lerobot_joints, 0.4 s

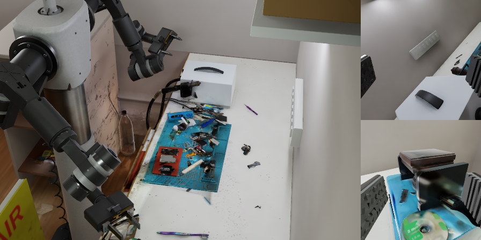R joints -27 64 -41 -109 -8 130 141, 421 -540 151, 80 -60 -6, -60 -80 1, 62. L joints -115 -93 -7 -107 -93 137 102, 335 528 241, 74 -64 20, -40 -66 -63, 80. Camera 785 -1495 1327, -16 79 -59, 98 20 0
{"right_j1.pos": -27.1, "right_j2.pos": 63.9, "right_j3.pos": -41.2, "right_j4.pos": -109.4, "right_j5.pos": -7.6, "right_j6.pos": 130.5, "right_j7.pos": 141.3, "right_grip.pos": 77, "left_j1.pos": -115.3, "left_j2.pos": -93.0, "left_j3.pos": -6.9, "left_j4.pos": -106.8, "left_j5.pos": -93.5, "left_j6.pos": 137.3, "left_j7.pos": 102.3, "left_grip.pos": 100}

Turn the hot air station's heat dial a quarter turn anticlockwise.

{"right_j1.pos": -27.1, "right_j2.pos": 63.9, "right_j3.pos": -41.2, "right_j4.pos": -109.4, "right_j5.pos": -7.6, "right_j6.pos": 130.5, "right_j7.pos": 141.3, "right_grip.pos": 76, "left_j1.pos": -118.2, "left_j2.pos": -101.1, "left_j3.pos": -19.3, "left_j4.pos": -108.2, "left_j5.pos": -82.6, "left_j6.pos": 129.7, "left_j7.pos": 88.9, "left_grip.pos": 99}
